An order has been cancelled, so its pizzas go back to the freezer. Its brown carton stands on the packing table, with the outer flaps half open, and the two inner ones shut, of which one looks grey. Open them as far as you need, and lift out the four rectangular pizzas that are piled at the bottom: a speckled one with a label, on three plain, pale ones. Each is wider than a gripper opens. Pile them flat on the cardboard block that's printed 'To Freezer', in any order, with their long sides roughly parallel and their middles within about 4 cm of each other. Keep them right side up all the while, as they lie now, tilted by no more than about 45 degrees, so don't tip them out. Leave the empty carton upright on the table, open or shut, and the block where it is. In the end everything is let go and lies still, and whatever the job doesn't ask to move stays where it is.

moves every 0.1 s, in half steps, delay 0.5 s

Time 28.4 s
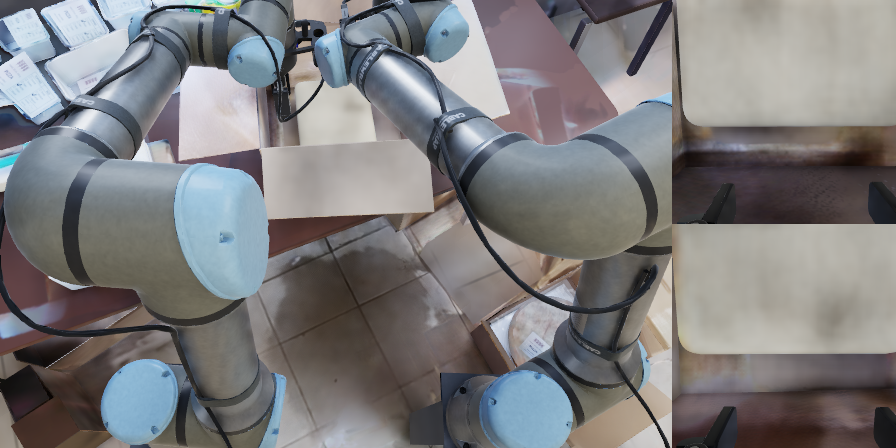C567 R527714414499600499488501599087 L476715408501600500512500401087

R502568498 L500568500
R502566498 L500566498
R502564498 L500564498
R502564498 L502564498
R500556498 L502556498
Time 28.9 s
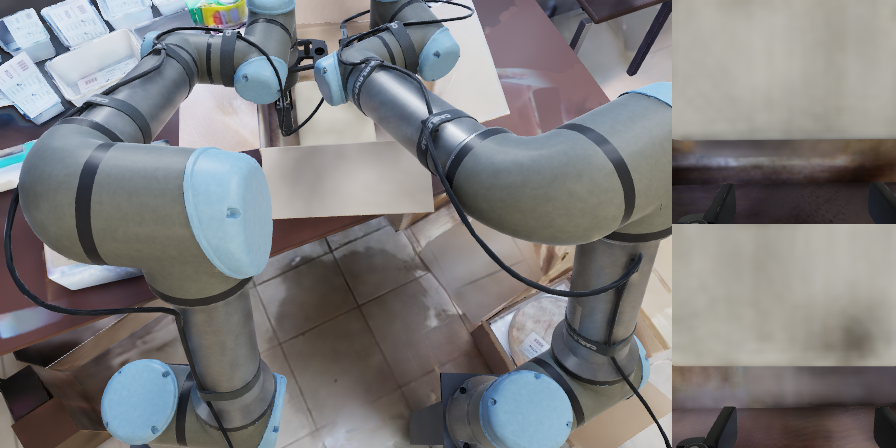C567 R527730414500600498488502599087 L476730408501600499512498401087

R500546498 L502546498
R498536500 L504534501498500498500
R496530499500500502500 L504530501
R490522498499500506500 L510522500499500494500
R484514497500500510500 L514516501502500492500
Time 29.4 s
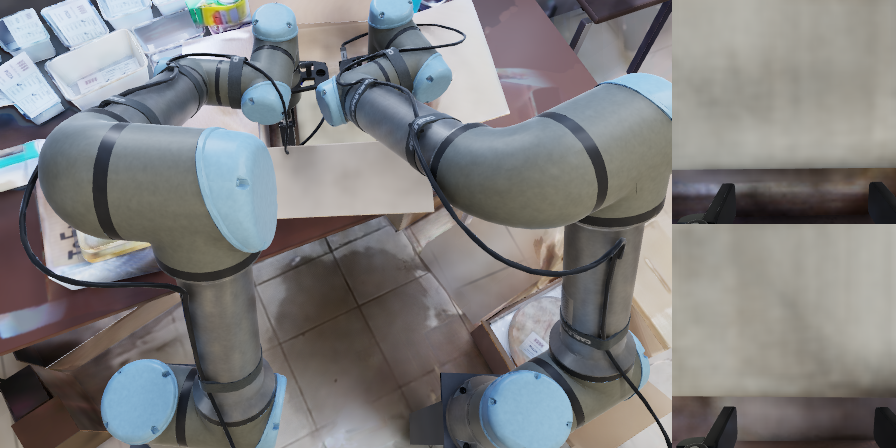C567 R528744414500600497488503599087 L476744408501600498512498401087

R482508496499500512500 L520508502503500488500
R480504498500500510500 L520504502503500488500
R488502499499500506500 L512502503500500492500
R492502500 L508500502
R494500499 L506500501
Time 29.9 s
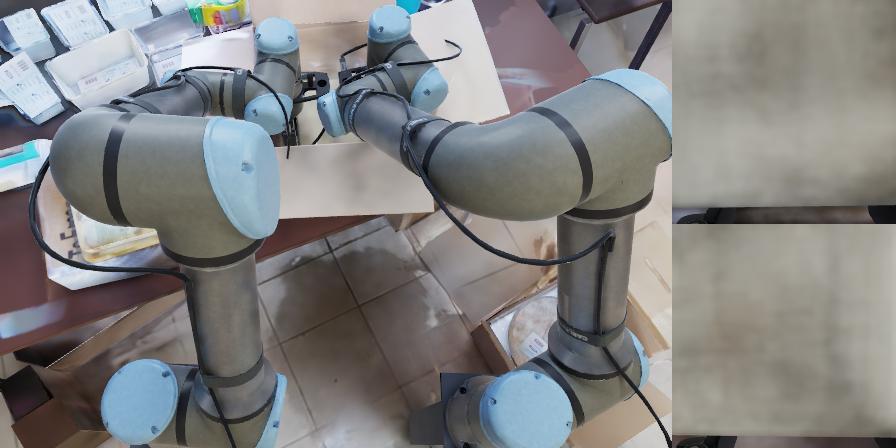C567 R526750413497600497488503599087 L478750408504600498512497401087

R494500499 L504500501
R494500499 L504500501
R494500499 L504500501
R494500499 L504500501
R494500499 L504500501
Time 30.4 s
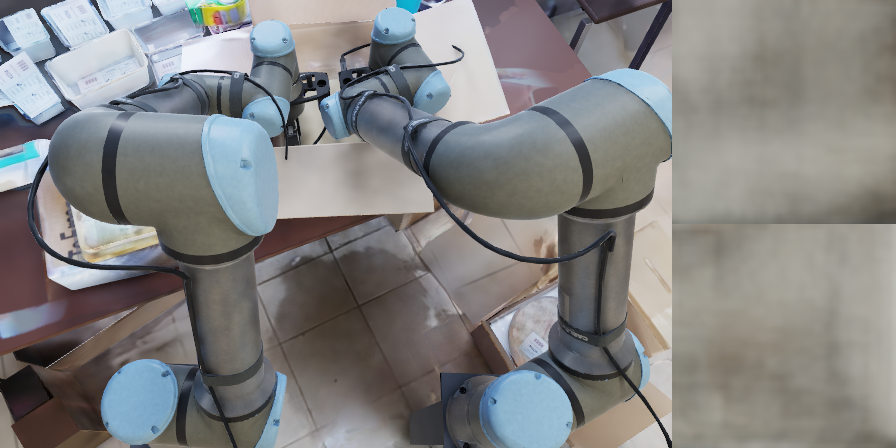C567 R524750413493600496488503599087 L480750408509600498512497401087

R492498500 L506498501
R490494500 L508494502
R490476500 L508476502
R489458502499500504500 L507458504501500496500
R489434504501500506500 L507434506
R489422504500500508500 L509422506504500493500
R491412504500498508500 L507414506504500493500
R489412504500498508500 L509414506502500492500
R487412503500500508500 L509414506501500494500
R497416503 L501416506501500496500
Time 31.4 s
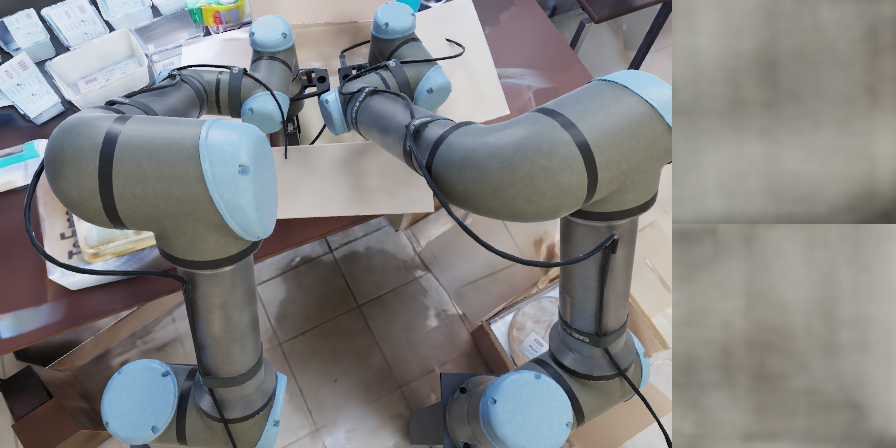C567 R524745413493600495489504599087 L480745408510600498512496401087

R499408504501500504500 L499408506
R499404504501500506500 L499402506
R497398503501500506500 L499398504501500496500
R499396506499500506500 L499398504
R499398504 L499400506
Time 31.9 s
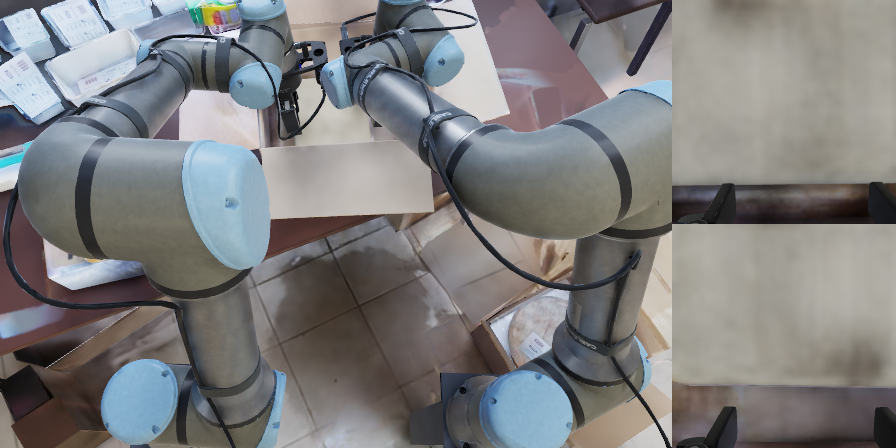C567 R522726413488599495488503599087 L481726408514599499512497401087

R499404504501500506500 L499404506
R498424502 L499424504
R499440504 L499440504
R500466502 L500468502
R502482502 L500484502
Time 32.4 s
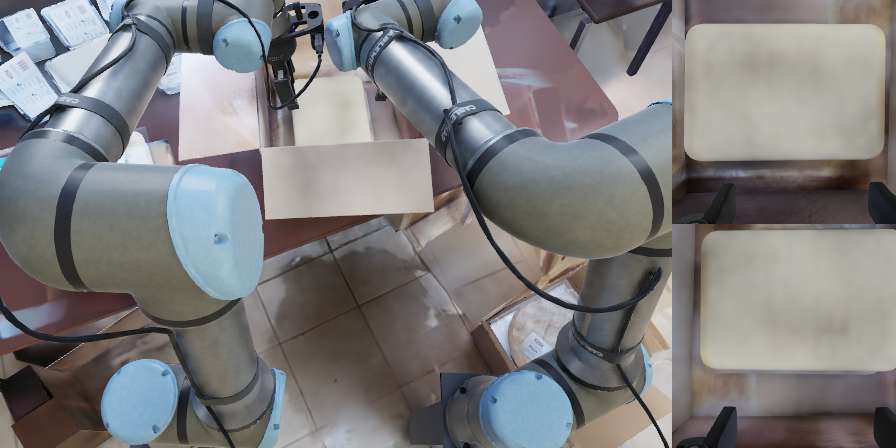C567 R522704414484599494488504599087 L481704409516599499512497401087

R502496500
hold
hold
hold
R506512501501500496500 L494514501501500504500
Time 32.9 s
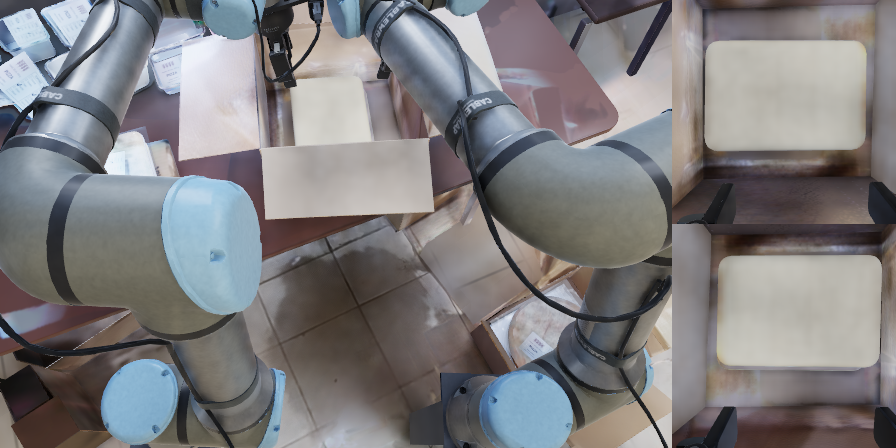C567 R522692414482598495488503599087 L481692409516599499512497401087

R510528500502500490500 L488530497502500509500
R521558498504500480500 L481560494502500519500
R526578495506500473500 L477578493501500525500
R523592497505500477500 L478592495499502522500
R516596499502500482500 L480594498496502518500
R510600502498500489500 L486596499496500511500
R507600504498500491500 L488596499496500511500
R505598503 L490596500496500507500
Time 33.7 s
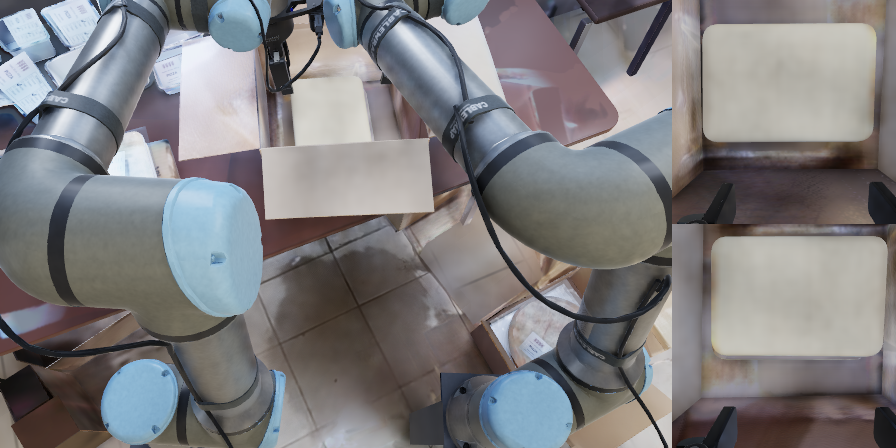C567 R525700414492600498488501599087 L478701409506600500512500401087

R506596501497500495500 L490594500496500507500
R504584499 L492582500
R502576498 L494574499
R500570498 L498568498
R498570498 L498568498
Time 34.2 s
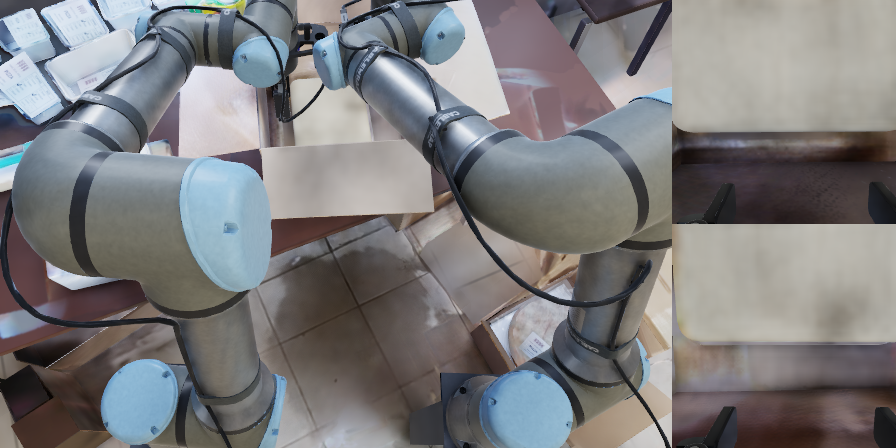C567 R528722415502600499488502599087 L474722409496600498511499401087

R499566496 L498564498
R499562496 L498562498
R499550496 L500550498
R497540497500500502500 L500540498
R489528496498500508500 L509526498499500494500
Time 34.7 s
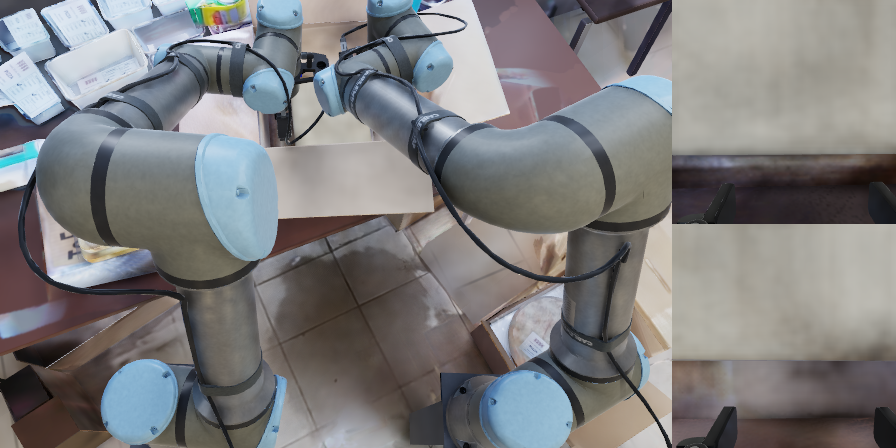C567 R529738415503600498488503599087 L473738409494600498512498401087

R482524496497500512500 L515524499500500490500
R480516496497500514500 L520516500501500486500
R480510496497500512500 L520512500501500486500
R480506496497500512500 L522506501501500488500
R478506495497502512500 L522502503501500488500
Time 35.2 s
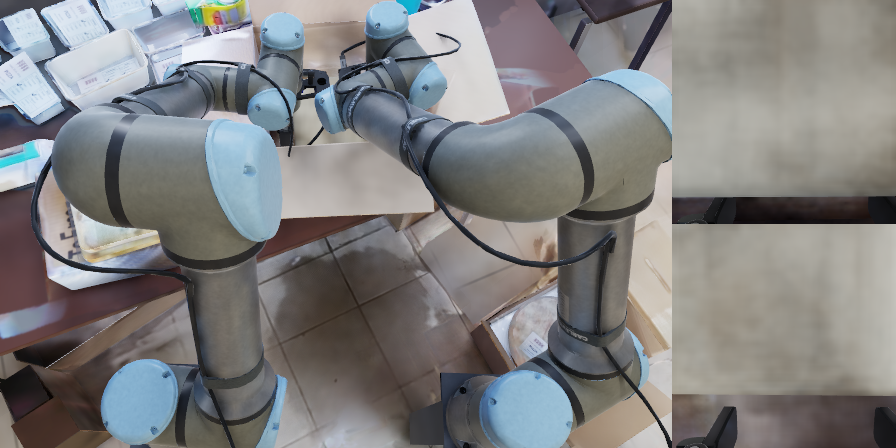C567 R527748414501600498488503599087 L473748408495600497512498401087

R484506497498500508500 L514502501499500494500
R491504496 L510502502
R495504497 L506502499
R495504497 L506502499
R495504497 L506502499
